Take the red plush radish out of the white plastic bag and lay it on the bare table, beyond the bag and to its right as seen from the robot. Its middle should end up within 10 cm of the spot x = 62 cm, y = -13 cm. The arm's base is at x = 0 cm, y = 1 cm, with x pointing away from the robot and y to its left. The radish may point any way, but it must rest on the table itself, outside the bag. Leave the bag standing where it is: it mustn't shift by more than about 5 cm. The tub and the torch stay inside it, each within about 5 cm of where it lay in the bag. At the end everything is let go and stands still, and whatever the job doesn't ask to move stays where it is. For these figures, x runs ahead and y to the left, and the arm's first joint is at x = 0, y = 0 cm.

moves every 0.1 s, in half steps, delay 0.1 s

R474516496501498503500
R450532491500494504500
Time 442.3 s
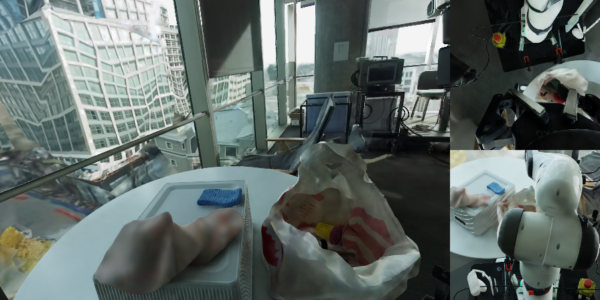C520 R593528339507598483408500462088e629454238

R447534492500494507500
R435544492500494507500
R428548492501496510500
R424550490500496512500
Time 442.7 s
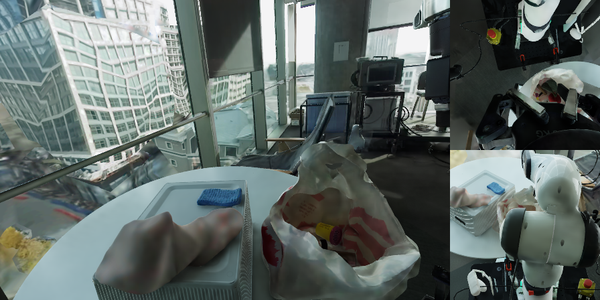C520 R586533338505598483409497458088e630453240

R422556491501494514500
R419558492501494514500
R419562492500492516500
R441546493500496512500
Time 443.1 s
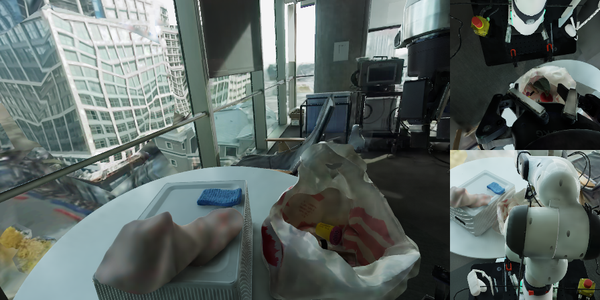C520 R575541337499598483412491454088e631452243

R442548496501494514500
R438552498500492519500
R428562499498488522500
R447548499499490518500
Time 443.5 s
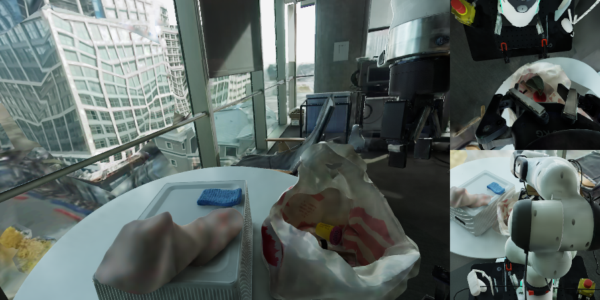C520 R567548336494598483414486452088e631450247

R450554503498488520500
R445560507498486522500
R438570507500484528500
R455554506499486521500
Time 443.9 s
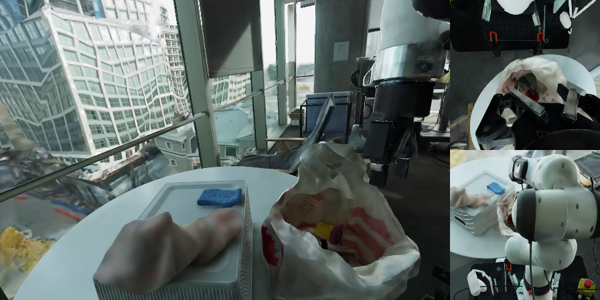C520 R559555336486597482418478447088e629447253

R455560509501486522500
R452564514502484524500
R446574517503482530500
R447584520507482527500
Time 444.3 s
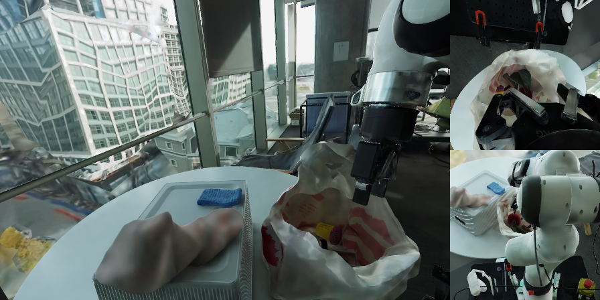C520 R551565337475595481427468440088e626444264

R451590524513482526500
R458582524513484522500
R463582527519486518500
R464582534526486515500
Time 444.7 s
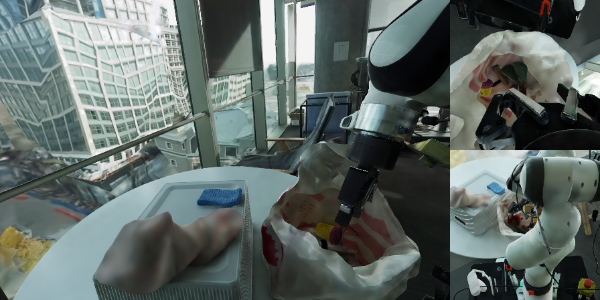C520 R543577339463591482437461433088e620442277

R477562528520490509500
R481560533523490504500
R477556542528490503500
R469556552533490503500
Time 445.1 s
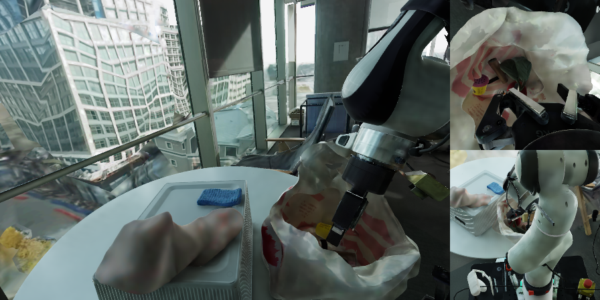C520 R539587340458590489443464426088e609441287

R471558553533490499500
R479548548528492496500
R481542547525492494500
R482534545522494494500
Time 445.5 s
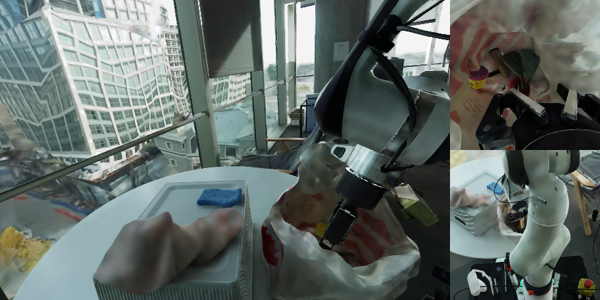C520 R535594344456590500446473420088e596443291

R483528541521494496500
R485522537518496497500
R487518530515496495500
R489514526514496496500
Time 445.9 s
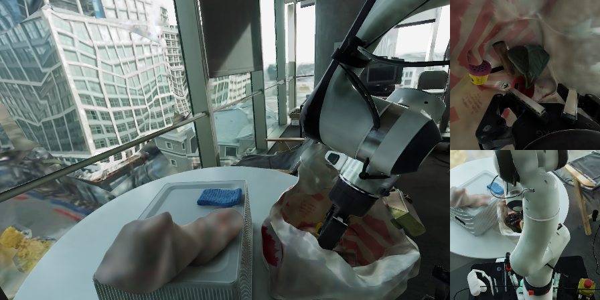C520 R533598348457590505448480417088e587445293

R488512523514496496500
R488512523514496496500
R488512523514498496500
R491510520511498497500
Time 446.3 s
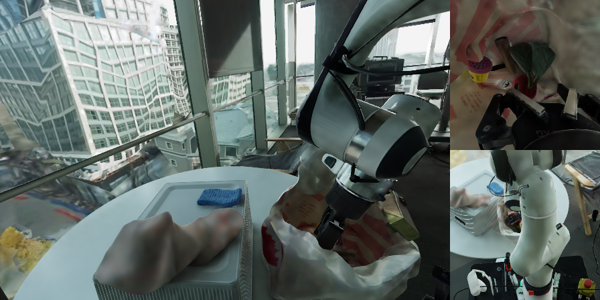C520 R532600350457590508449483415088e583447294

R493506517509498496500
R496502514506498497500
R496498514
R496498511
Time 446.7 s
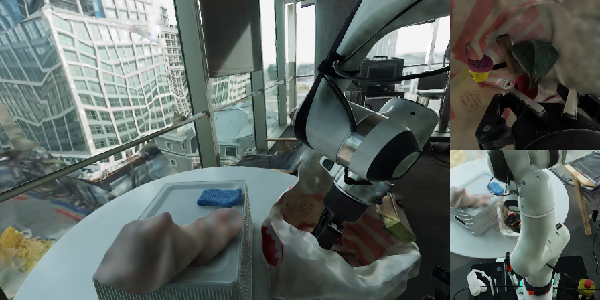C520 R531601350457590510450485415088e580448295

R496496511
R497498510
R499498506
hold
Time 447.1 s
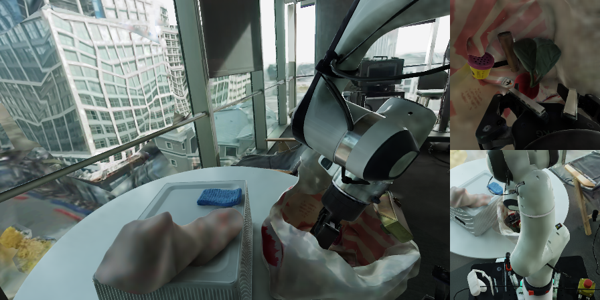C520 R531601352458590511450487414088e580448295

hold
hold
hold
R505500512511502497500
R509502524524504495500
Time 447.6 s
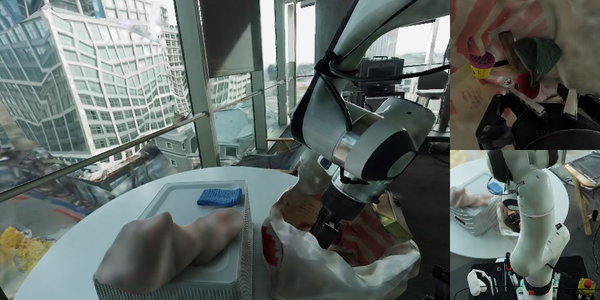C520 R531601352458590512450488414088e579448295

R497516533526500495500
R484530539525492494500
R473546546521488496500
R464558549517486499500
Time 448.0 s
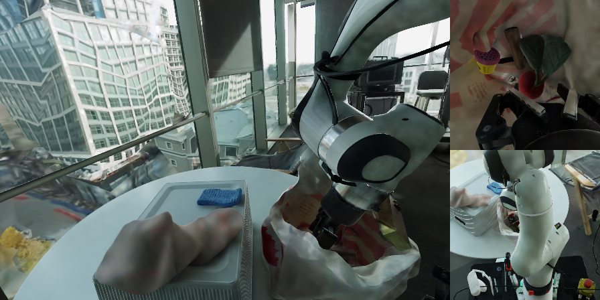C520 R530602355459589523450499414088e575450295

R461558542511486502500
R463554539508488502500
R467542532505492503500
R471530525505494503500
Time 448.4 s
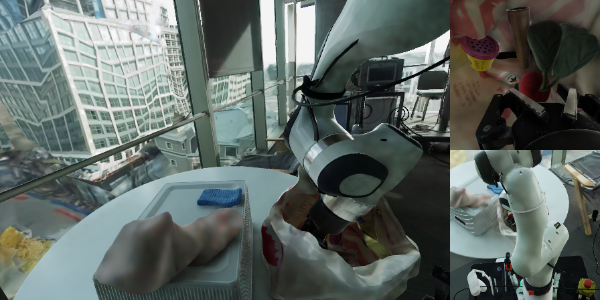C520 R526609359458588525455504411088e565455297

R480516518504496505500
R487506513
R492498509
R495494509
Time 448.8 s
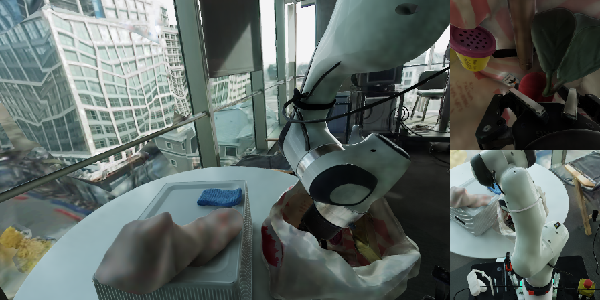C520 R523614361458587525457505410088e560459297

R495492509
R496494507
R498496503
hold
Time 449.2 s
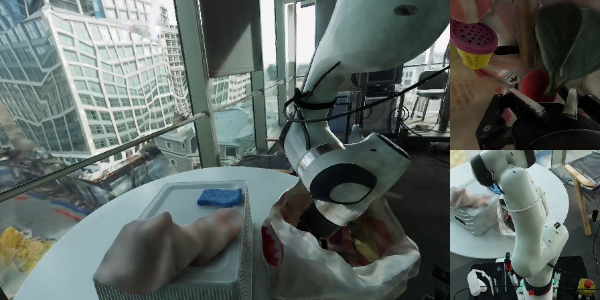C520 R522613362456586526457505410088e560460297

R500500496500500500460
R501500494498500499460
R503500495498500499460
R504502498498500499460
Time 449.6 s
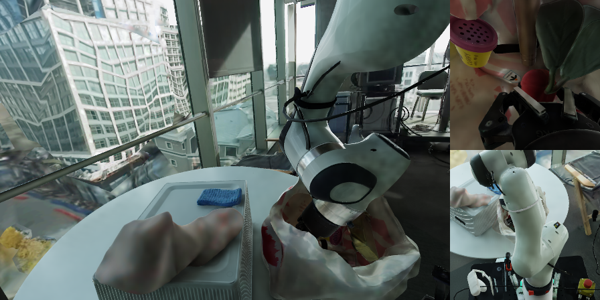C520 R522613362456586526457505410076e560459297

R504502498498500499460
R504502498498500499460
R504502498498500499460
R504502498
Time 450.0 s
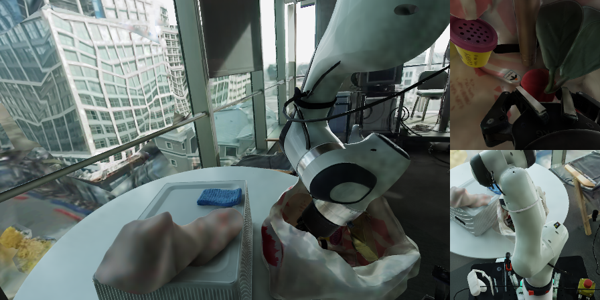C520 R522613362456586526457505410069e560459297

R504502498
R504502498
R504502498
R514492492492506498490
R525482489487510499490
R539466486479518499490
R548452482475522499490
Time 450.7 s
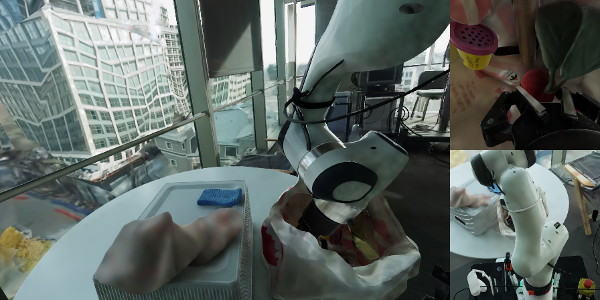C520 R523613362457587524456503410069e560459297

R547434479472526500490
R540420475473528503490
R529408471474530505490
R522404467474530508490
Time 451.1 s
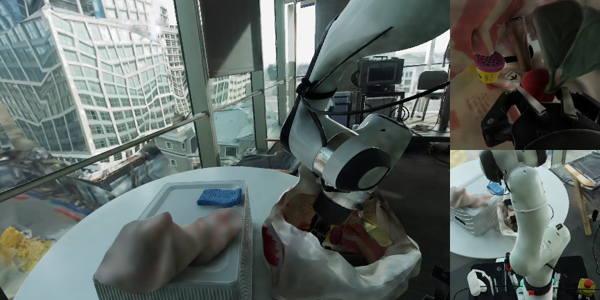C520 R532608360463592515445491417069e570454299

R512422472483522509490
R505442480492514509490
R501462487499508506490
R500476493500506504490
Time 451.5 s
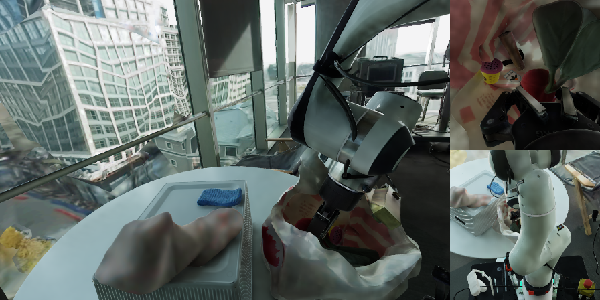C520 R534600357462592510437482424069e581448296

R498482496
R496484500
R496486502
R497488501
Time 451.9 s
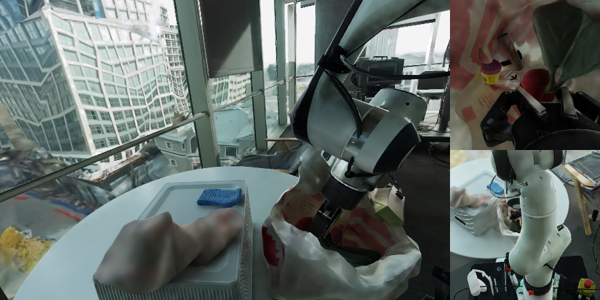C520 R534598356461592510436481425069e583447296

R500492500
hold
hold
hold
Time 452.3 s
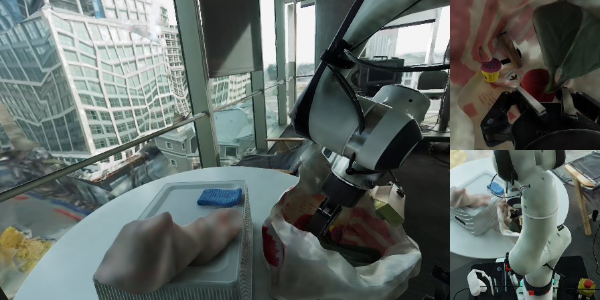C520 R534597356460591511436481426069e585446295

hold
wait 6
R502480497496500502490
R507456492492502505490
R510436483489504507490
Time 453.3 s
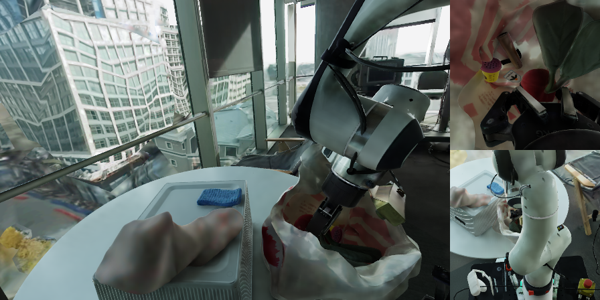C520 R534597356461591510436481426069e586446295

R513418475487504511490
R521410464483504513490
R530408453480504514490
R539408442477504512490
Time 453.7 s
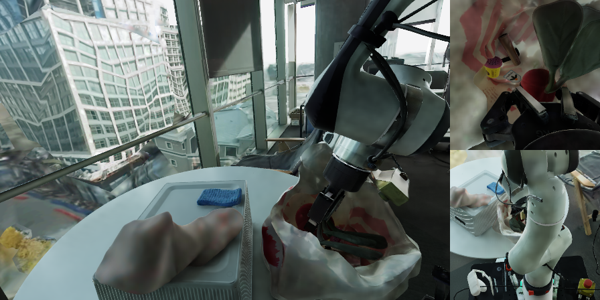C520 R535588355461592506435477427069e598443290

R545410436475504511490
R555404435476504502490
R564400435479502497490
R579392445482502487490
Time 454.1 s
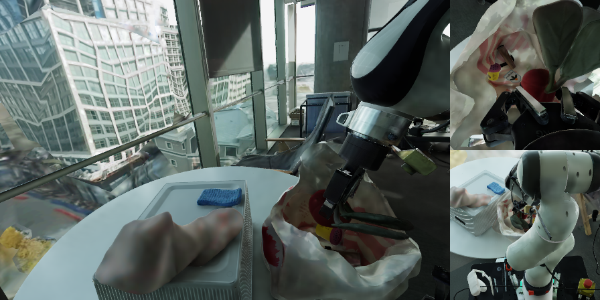C520 R541577350459591498435469430069e616441281

R590386453483504481490
R602386472486502476490
R607386491489500472490
R605394523490496473490
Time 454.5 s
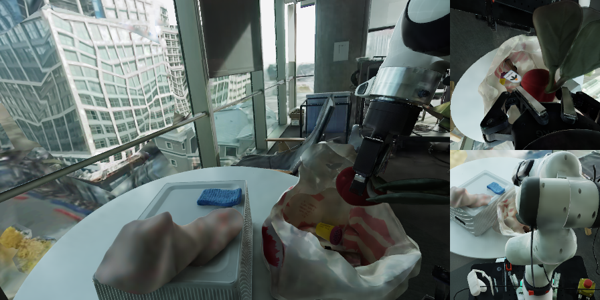C520 R555560345469595491432471432069e628445259

R600402547492492474490
R583426563491488481490
R568446573489486484490
R556464578488482488490
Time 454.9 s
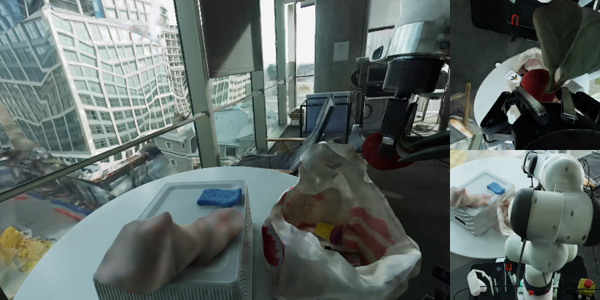C520 R569546351481598491431480430069e628447252

R546484588486480492490
R539496595487478495490
R536502600486476496490
R528514602488474497490
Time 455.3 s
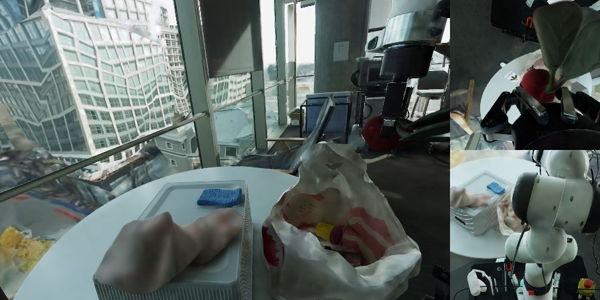C520 R576542363484598490436482426069e624444260

R520520604487472499490
R511526604488472500490
R497536603489472503490
R485542600490470506490
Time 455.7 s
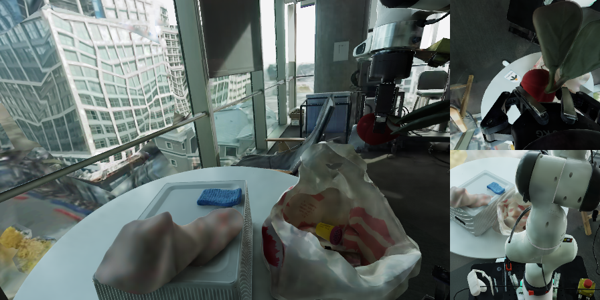C520 R580544377487598488444482419069e618441274

R478548601490470508490
R469556600494470510490
R463562599497472512490
R459566597497472512490
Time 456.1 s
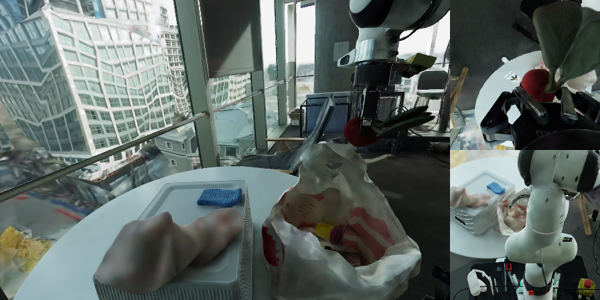C520 R578550389486598484457480412069e610442289

R454570589500472512490
R448572583502472513490
R446576580504470514490
R441578572504470516490
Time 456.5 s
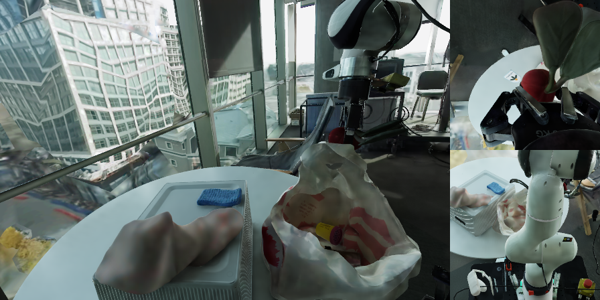C520 R573559400482597484469479407069e602445302

R437580567504472516490
R433582562504472516490
R430582559506472517490
R430584556508474518490
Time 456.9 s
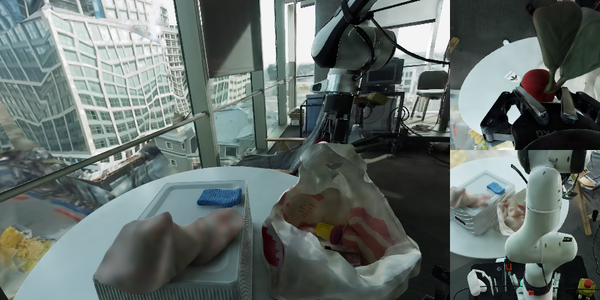C520 R565569407478596485483481403069e596449312

R431584554509474519490
R431586550509474519490
R430586547508474521490
R430586544508474521490
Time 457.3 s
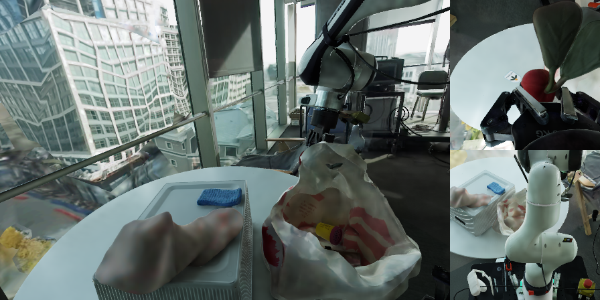C520 R556578412473595487495485401069e591454319

R428586543510476522490
R427588541512476523490
R432584536511478521490
R431584534513478522490
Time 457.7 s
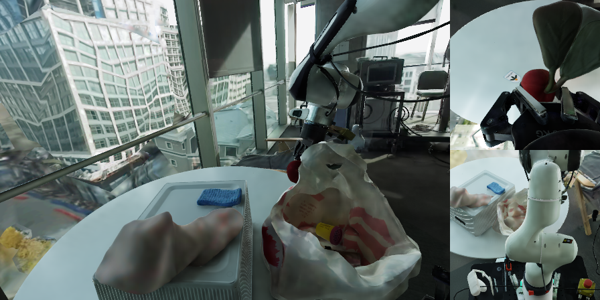C520 R546589417464593489509491401069e588461328

R432580532511478521490
R443568529510482518490
R458568524506488513490
R470564519504494509490
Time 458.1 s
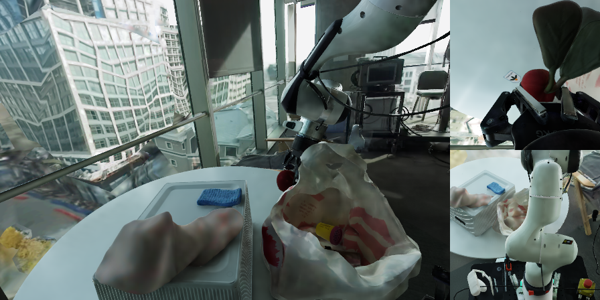C520 R538597419459591490518497402069e586467333

R476562516500496507490
R480554514500498507490
R483548513499498506490
R487544511500498504490
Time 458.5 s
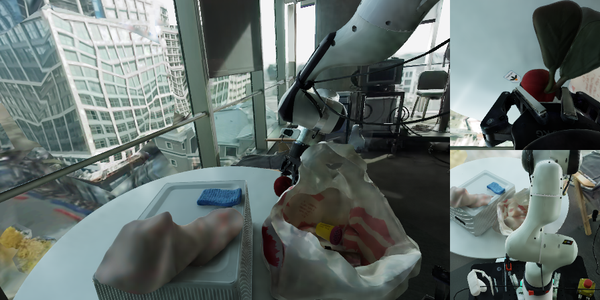C520 R536604421458590490520499402069e584472337

R487542511
R486540508501498505490
R487536506501498505490
R488536505499498506490
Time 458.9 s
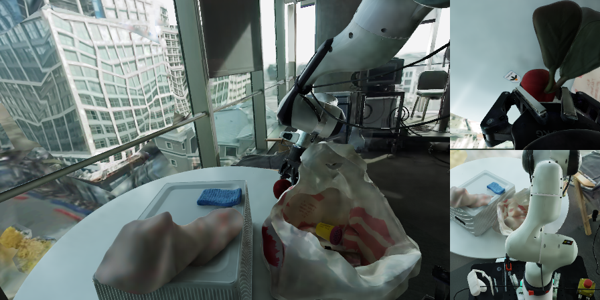C520 R535607421458590491520499402069e584473338

R490538506499498506490
R490534506499498506490
R490530506
R490526506
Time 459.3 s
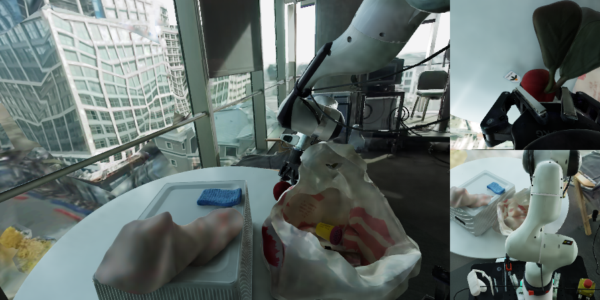C520 R535609421458590490520499402069e584475339

R490522506
R491520504
R494514503
R496506502
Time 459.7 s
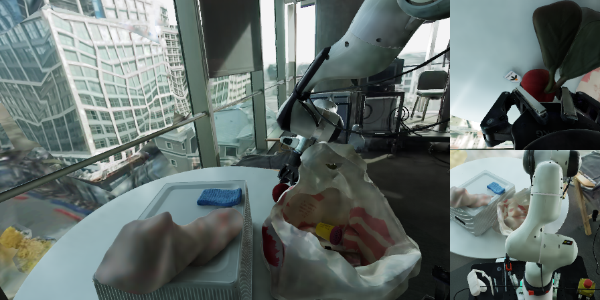C520 R534611422456589490520500402069e583477340

hold
R498494499
R500494496
R501496494
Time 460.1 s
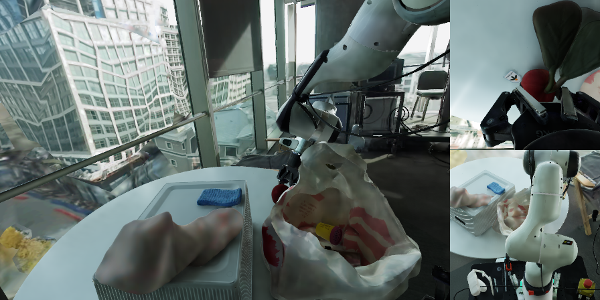C520 R534613423456589491521500402069e583478341

R501496494
R501496494
R501496494
R500496496
R502496497
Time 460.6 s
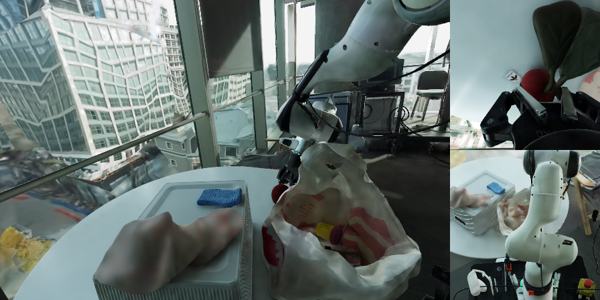C520 R534613422455589490521499402069e583478341

R502496497
R502496497500500500520
R502496497501500498520
R502496497501500498520
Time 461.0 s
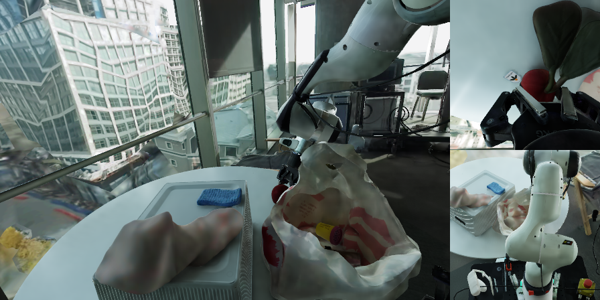C520 R534613422455589490521499402072e583478341

R502496497501500498513
R502498497
R503500495
R503502495
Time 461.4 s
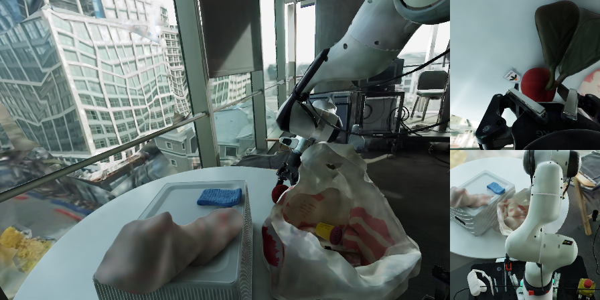C520 R534612423455589490521500402089e583478341

R503502495
hold
hold
hold
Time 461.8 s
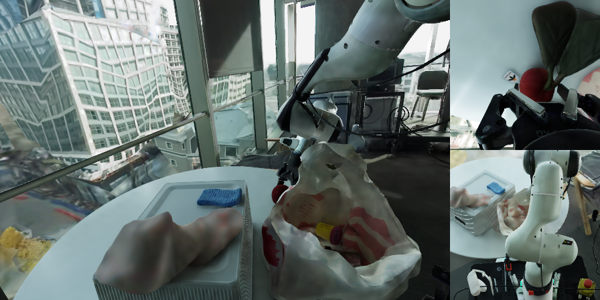C520 R534612422455589490521499402089e583477341

hold
R511482504
R521464508
R538426511
R550394509
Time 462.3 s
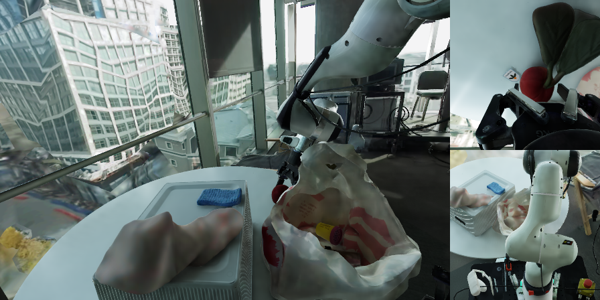C520 R535610423456589491521500402089e584476340

R547374502
R540366498
R528392491
R519422488493502500500
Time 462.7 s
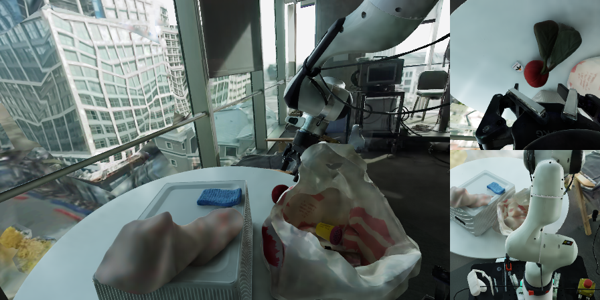C520 R540592425456589492522502402089e588468334

R513460487494502499500
R511488490494500499500
R509502493494500499500
R508506495494500499500
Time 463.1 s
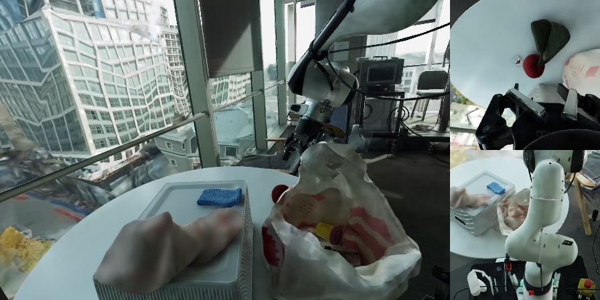C520 R541584424455589492522502402089e590463330

R507504500
R506502501
R505502503
R503502506
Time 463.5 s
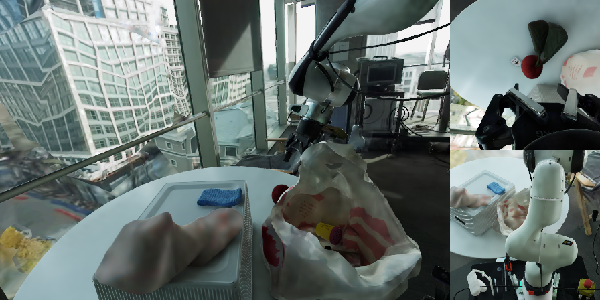C520 R542585423455589490522500402089e590463330

R500500507
R498500508
R495500509
R496502507
